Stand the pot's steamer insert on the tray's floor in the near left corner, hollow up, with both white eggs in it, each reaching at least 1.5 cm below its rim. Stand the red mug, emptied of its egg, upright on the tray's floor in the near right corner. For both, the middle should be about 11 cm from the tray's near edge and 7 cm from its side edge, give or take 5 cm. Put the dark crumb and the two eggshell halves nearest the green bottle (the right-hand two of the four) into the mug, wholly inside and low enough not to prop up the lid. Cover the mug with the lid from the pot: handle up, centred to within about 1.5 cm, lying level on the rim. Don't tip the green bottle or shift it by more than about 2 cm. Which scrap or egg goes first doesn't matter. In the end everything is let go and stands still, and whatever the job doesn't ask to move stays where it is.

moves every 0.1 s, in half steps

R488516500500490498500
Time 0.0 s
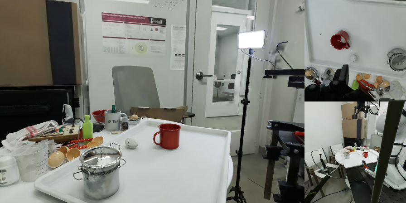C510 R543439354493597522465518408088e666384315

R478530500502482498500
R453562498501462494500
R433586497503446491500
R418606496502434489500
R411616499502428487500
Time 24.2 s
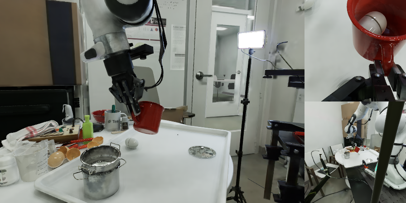C510 R486532375526596504580480444013e569402359

R447408377441454534490
R443408380443454536490
R439406381443454536490
R435428381442454538490
R433448382442454538490
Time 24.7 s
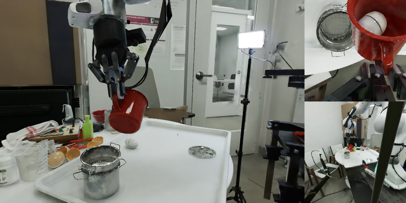C510 R479517350511597477596484475013e576396361

R430498388442456538490
R429538390444458538490
R431560418452468530490
R435566442460478525490
R441548474470488517490
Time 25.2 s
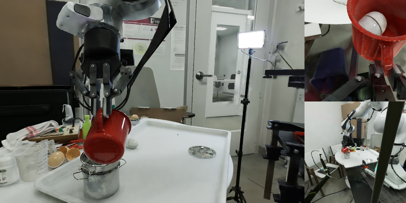C510 R475525331505590457600495500013e573402366

R442524492476496514490
R444502504482500513490
R444488507484500511490
R449482509486500511490
R451482508486502511490
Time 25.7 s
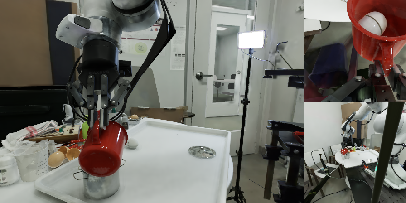C510 R474529330504589455600496502013e571406368

R453482508485502509490
R453484508485502509490
R457486509487502508490
R465488510491500506490
R475488508
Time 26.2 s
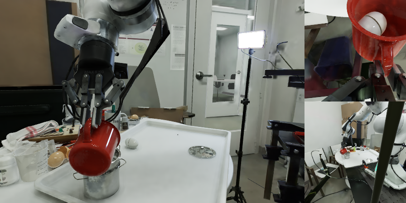C510 R470528331501586449600500502013e570408370

R485490505
R492492499
R500494498
R504498497
R506500499
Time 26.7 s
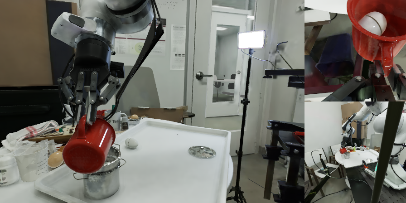C510 R467526331500585448600501502013e569409371

R506502501
R504502501
R504502501
R504502501
R504502501
R505502503
R505502503
R505500503
R505500503
R503498504
R503498504
R502498502
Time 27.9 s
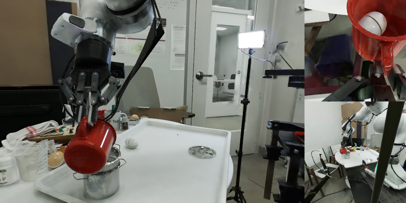C510 R468527331501586449600500502013e569409371

hold
hold
hold
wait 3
R498498500494502501490
R500494502486502500490
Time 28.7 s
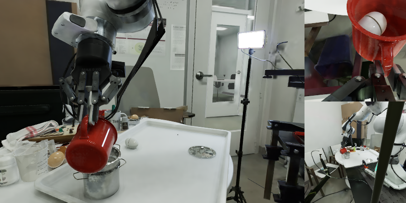C510 R469527331501586449600500502013e569409371

R500496510476502500490
R499500518467500499490
R498502523462498502490
R491502520458498503490
R484496515458498505490
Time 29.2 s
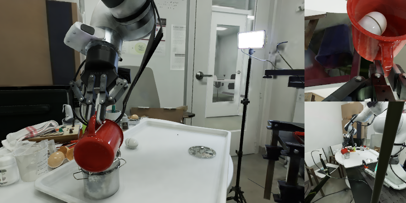C510 R471527335502579439600498500013e571412376

R480490512460496505490
R477486510463496506490
R475482510463498506490
R476482512463498506490
R478482516463498506490
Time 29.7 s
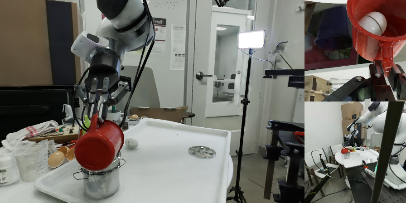C510 R471526338503569428600496501013e571419382

R479484518463498508490
R479484520463498508490
R479484520461500509490
R477484522461500509490
R477486522463500508490
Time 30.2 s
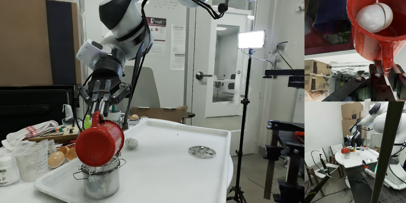C510 R471525342503558419600496501013e571426387

R478486524463500508490
R478486524463500508490
R480486526461502509490
R479488522469502509490
R481490518475502510490
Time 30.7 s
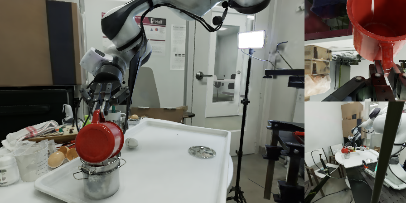C510 R470525344504547412600495502013e571434390

R482488513481502509490
R485486509484500511490
R487486508486500511490
R490486510485500509490
R491492510487502508490
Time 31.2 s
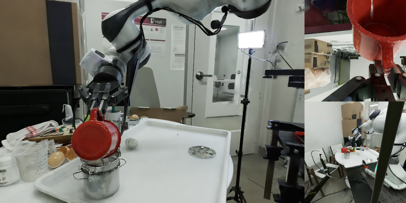C510 R469524345503543410600498502013e570438390

R493496509491502506490
R497500505494502503490
hold
R499498496
R499498494
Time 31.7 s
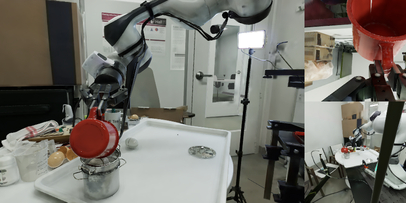C510 R468524346501539408600500501013e571441392

R501498496
hold
hold
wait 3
R502502502
R502502502
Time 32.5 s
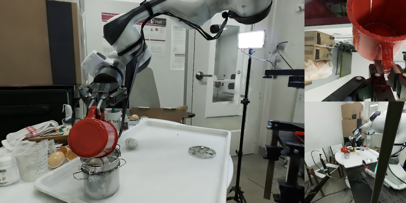C510 R468523345501539408600501501013e571441392

R503502504
R503502504
hold
hold
hold
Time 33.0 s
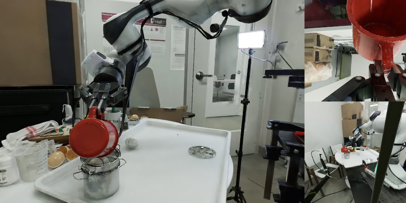C510 R468524346501540408600500501013e571439391

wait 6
R500476500
R500452500
R520422521513502496490
R541398540525506494490
R578432574547510488490
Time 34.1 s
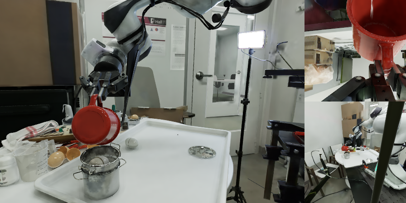C510 R469515349501546411600498499013e574431391

R606476599562512483490
R633526613576514479490
R646558619581514476490
R648568617583512476490
R645566613583512476490
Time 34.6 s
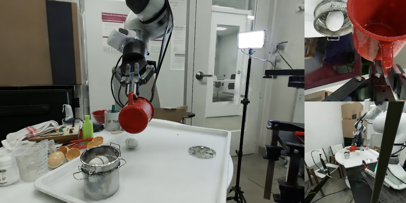C510 R488520371501579439598488485013e586405385

R641562612583512476490
R637558611583512476490
R630556610583510476490
R624554607581510476490
R619554603579508478490
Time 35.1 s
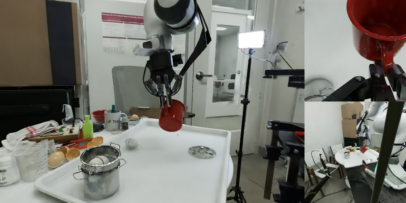C510 R511531394511597480594483469013e591392374

R615556600579508478490
R612558598578508479490
R608560597578510481490
R602568596576510481490
R597578595574508481490
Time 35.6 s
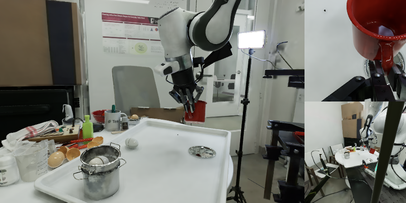C510 R538541419528590533587491451013e587391367

R584598589566506483490
R575616585562506481490
R552618564548502484490
R523616551536498486490
R496608533523494490490
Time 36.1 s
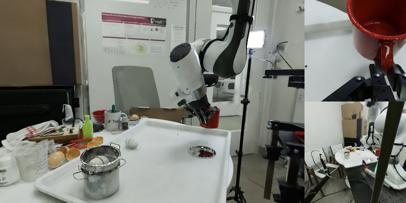C510 R554555432539574555582500443013e575401368

R481598521515492493490
R478582514509492494490
R479566508507490495490
R481550505505490495490
R480538503505490495490
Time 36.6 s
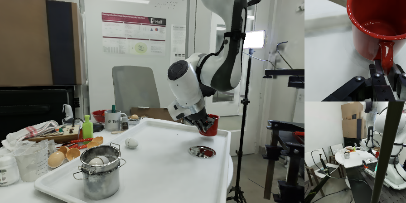C510 R554564434540571558582501442013e568410370

R482532501503490495490
R484528499503490495490
R486528498503490495490
R487530496503490495490
R487528496504492497490
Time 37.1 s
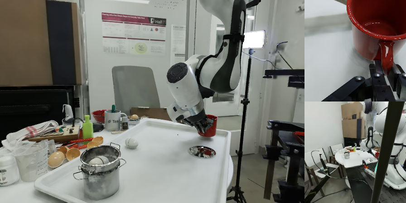C510 R553565434539570560583501444013e567412371

R489522496
R493514497
R496504501
hold
R500494500
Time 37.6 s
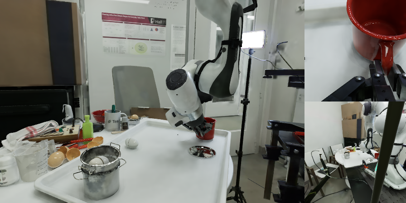C510 R552568434539569561584501446013e565415371

R502494500
R504494497
R504494497
R504494497
R504494497
R504494497
R504494497
R506496497
R505498495
R505498495
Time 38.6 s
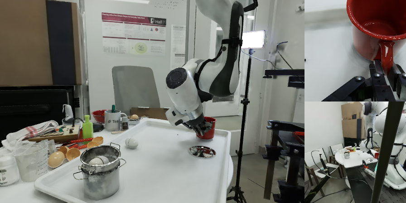C510 R552568434539569561584501446013e566414371

R502500498
hold
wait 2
R500506500
R500510500
R500510500498500498524
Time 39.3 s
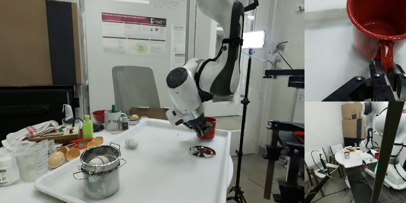C510 R552568434539569561584501446013e566414371

R498508500498500500524
R498508500500500500523
R498508500500500498513
R491488493498500500500
R485468486
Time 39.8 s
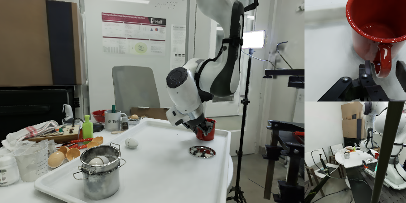C510 R551567433538570561584501446037e567412371

R473426497489504508500
R467386510478508516500
R463356535466514526500
R462342553455518536500
R462372563448520541490
